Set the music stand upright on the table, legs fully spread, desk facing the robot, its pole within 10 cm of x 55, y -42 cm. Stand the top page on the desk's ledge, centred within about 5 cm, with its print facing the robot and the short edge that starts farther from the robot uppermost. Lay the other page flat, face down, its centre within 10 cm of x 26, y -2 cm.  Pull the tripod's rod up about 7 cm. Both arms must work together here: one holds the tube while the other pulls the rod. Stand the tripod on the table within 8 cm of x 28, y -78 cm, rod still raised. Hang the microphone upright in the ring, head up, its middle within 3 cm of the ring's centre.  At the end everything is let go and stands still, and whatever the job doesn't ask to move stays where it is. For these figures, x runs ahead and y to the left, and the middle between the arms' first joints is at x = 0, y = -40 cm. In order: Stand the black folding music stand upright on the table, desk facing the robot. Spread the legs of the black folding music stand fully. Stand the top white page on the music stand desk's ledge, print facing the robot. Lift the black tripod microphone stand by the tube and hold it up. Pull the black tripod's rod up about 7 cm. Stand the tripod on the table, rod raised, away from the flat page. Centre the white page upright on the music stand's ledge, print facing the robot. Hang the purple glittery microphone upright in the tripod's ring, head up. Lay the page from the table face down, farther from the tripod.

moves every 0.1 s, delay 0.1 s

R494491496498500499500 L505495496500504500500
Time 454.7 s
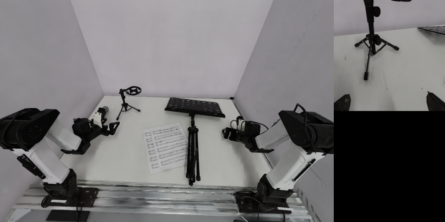C541 R601661387494557582402479507094 L420641390537525590593495464094

R489482491497501499500 L511491492501509500500
R481471486495501498500 L517485487501514501488
R478461485495502498500 L523482484501519501488
R480458485495503497500 L525483481500521501491
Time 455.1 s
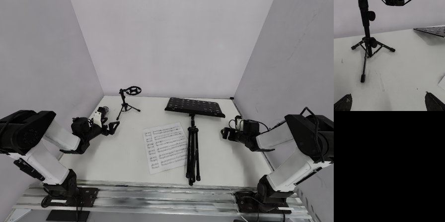C541 R596656383492561579402481505094 L423637387543523587590496457083

R480459486494505497500 L526485481499522501491
R480459488493506497500 L526485482499523501491
R479460487492506497500 L526483483500523501494
R476465487492507497500 L525481483501523501491
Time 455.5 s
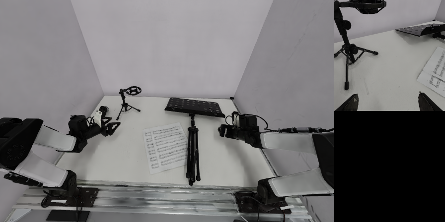C541 R585644378494567574401485506094 L430632381560524577579497439073

R472470488492507496500 L525481482500523501491
R469474488493508496500 L525480481500523501494
R467481493494508496500 L526480481500523501491
R466489497495509496500 L527480479500524501491
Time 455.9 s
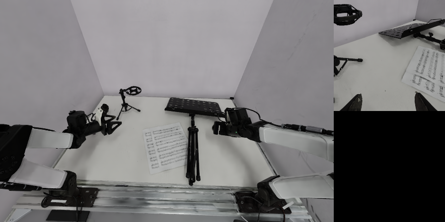C541 R574638374496573568401489507094 L435627378570523567569499428063

R465496500495509496500 L527481478500524501494
R463499503496509497500 L527481477500525501491
R462497506498509498500 L527480476500525501492
R461496509500509499500 L526480476500524500494
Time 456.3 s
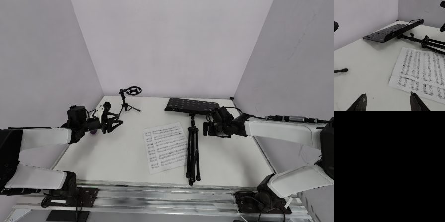C541 R561642372502579561401495509094 L441622373581524553554501416050

R474493509502508500500 L520485480499519500500
R476493508502507500500 L518486480499518499491
R478492508502507500500 L517486481499517499492
R473492509502506500500 L517484482500517499495
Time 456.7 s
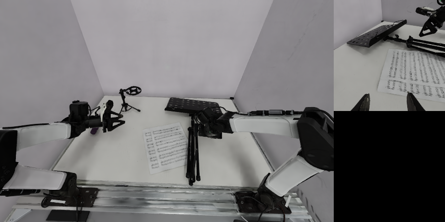C541 R551645373506582557401498513094 L446618369588525539540502408042

R472493508502504500500 L516484483500516499500
R479493507502505500500 L514486485500514499500
R487490508503505500500 L511490487499512499500
R489489508504504500500 L509491488499511499500
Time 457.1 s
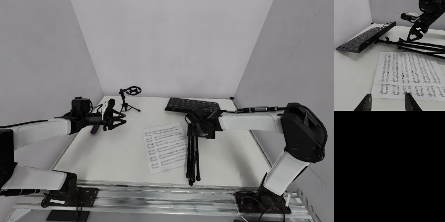C541 R545647373508583555401500515094 L449615366591526531532504405042

R490489508504503500500 L508492489498510498500
R489489508504503500500 L508492490498509498500
R487490509504503501500 L509492490498509498500
R487490508504503501500 L509491490499509498500
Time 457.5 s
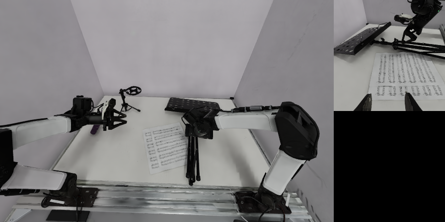C541 R543647373508584554401500515094 L450614365592527527528503404042

R488490508504503501500 L508490491499509498500
R490489508504503500500 L507492492499508498500
R493487508504502500500 L505493493498507498500
R495487508505502501500 L505494494498506498500
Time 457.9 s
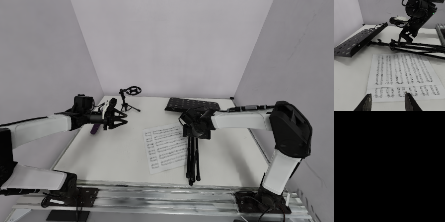C541 R541648373509584553401501516094 L451613364593527525525504403042

R497487508505502501500 L504494494498506497500
R497487508505502501500 L504493495499505497500
R497487508505502501500 L504493495499505497500
R496488507505502501500 L503494496499504498500
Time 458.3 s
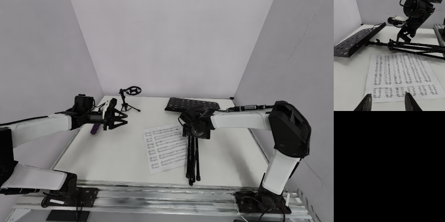C541 R541647373509583554401501516094 L452613364594526523523503403042

R497490506504501501500 L502495497500503498500
R498494503 L501498497
R500498501 L501501498
hold
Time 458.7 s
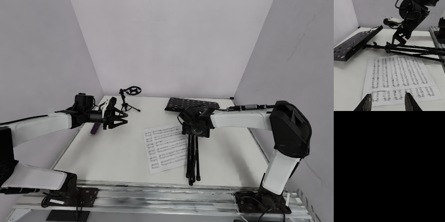C541 R540645375510582557402500517094 L452611363595525520520503402042

hold
L499502500
L499502501
L499502500
L499502500
L499502500
L499502500
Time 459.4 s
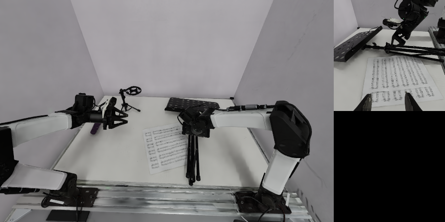C541 R540645375510582557402500517094 L452611363595524520520503402042

L499502500
hold
hold
hold
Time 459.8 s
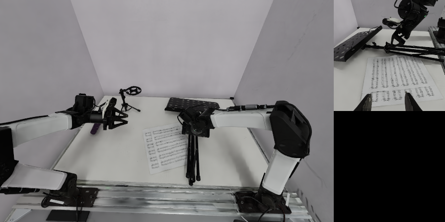C541 R540645375509581557402499517094 L452612363595525520520503402042

hold
R501508505
R502516510
R503528518
R506541523
R507545520496499497500
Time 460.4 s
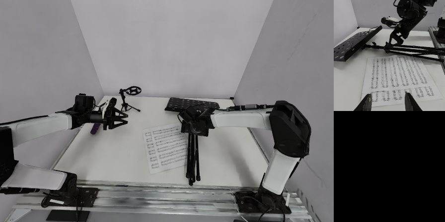C541 R539646379507579560402495518094 L452612363595525520520503402042

R506545517495499497500
R503539514496498498500
R502534513497498498500
R503533512497498498500
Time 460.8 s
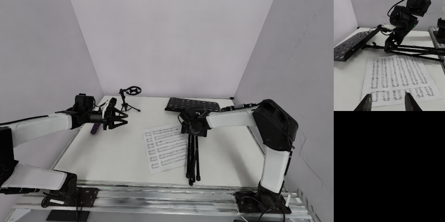C541 R540655384509580559402497519094 L452612362595524520520503402042

R503527507496498498460
R503521503497498498460
R503517501497498498460
R501515500497498499460
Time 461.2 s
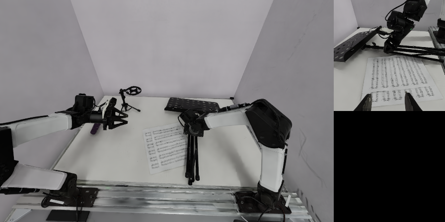C541 R541658386510580559402498519064 L452612362595524520520503402042

R501515500497498499460
R501515500497498499460
R501504500500498499490
R500492500503498498490
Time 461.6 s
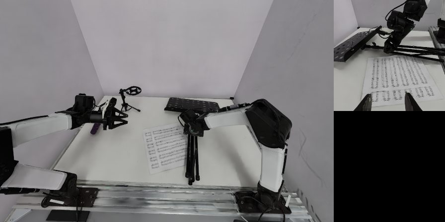C541 R541658386509580559402498518064 L452612363595525520520503402042

R501477499507499497490
R501463499511499497490
R502463500511500497490
R502448502515501497490
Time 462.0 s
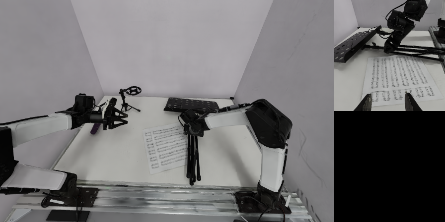C541 R541658385509580560401499516064 L452612363595525520520503402042

R501433506519501497490
R501431507520502497490
R501418512525502497490
R501422517525504499490
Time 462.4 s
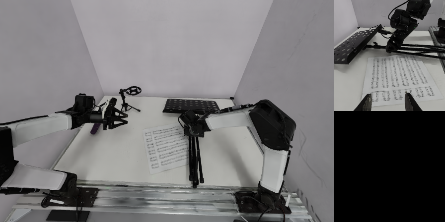C541 R540655382509580559401503511064 L452612363595525520520503402042

R502426521525506501490
R503430523525508503490
R502418526529508503490
R502419526529508503490
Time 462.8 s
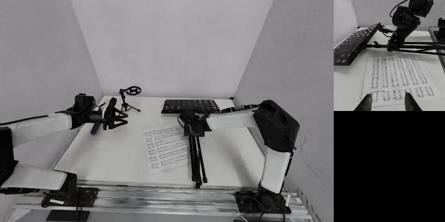C541 R540653382510579561401505509064 L452612363595525520520503402042

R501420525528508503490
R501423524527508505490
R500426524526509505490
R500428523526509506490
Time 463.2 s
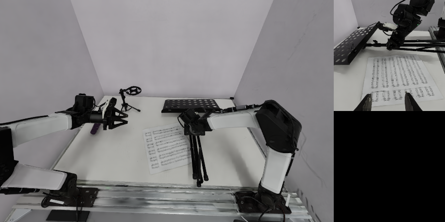C541 R540646385510572568401505510040 L452612363595525520520503402042

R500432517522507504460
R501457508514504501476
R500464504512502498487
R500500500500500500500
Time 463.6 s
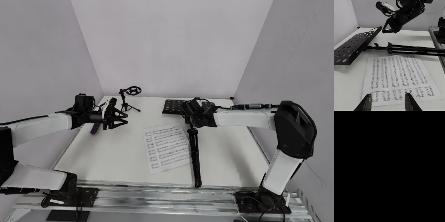C541 R539628390511557582401496516000 L452612363595525520520503402042

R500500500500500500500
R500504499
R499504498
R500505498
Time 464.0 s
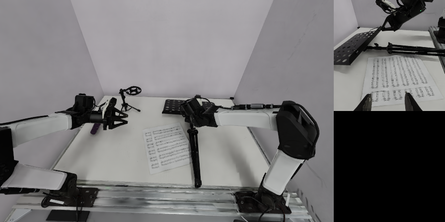C541 R539627390511555583401495516000 L452612363595525520520503402042

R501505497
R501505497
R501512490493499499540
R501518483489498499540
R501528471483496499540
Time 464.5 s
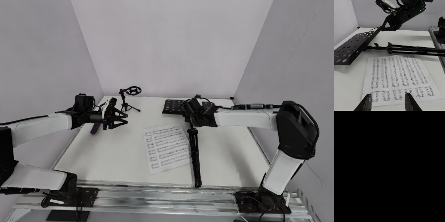C541 R539628390511556582401496516038 L452612363595525520520503402042

R501534462478495500540
R500533462478495500540
R503537459476495499535
R505543456475495499515
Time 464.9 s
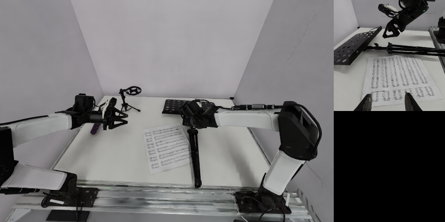C541 R538634382507569572401497512089 L452612363595525520520503402042

R505541459477495498508
R506548469480496498500
R507552480483497498500
R507547487486498498500
